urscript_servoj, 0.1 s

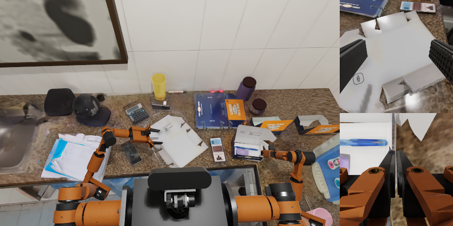R joints 97 -53 -64 -117 39 110 5, 347 -547 71, 40 -6 -92, -17 -99 -1, 2. L joints -104 -83 120 -123 -48 84 29, 435 71 159, 15 -80 -58, -98 -19 0, 71. Camera -83 21 1257, 53 -1 -85, -3 -100 -1
servoj([1.6871, -0.9315, -1.1196, -2.0418, 0.6819, 1.9126, 0.0910]) # right
rq_move(249) # right
servoj([-1.8083, -1.4548, 2.0986, -2.1508, -0.8418, 1.4711, 0.5100]) # left
rq_move(6) # left

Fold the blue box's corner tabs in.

servoj([1.6353, -0.9241, -1.1319, -2.0086, 0.6839, 1.8309, 0.0914]) # right
rq_move(255) # right
rq_move(0) # left
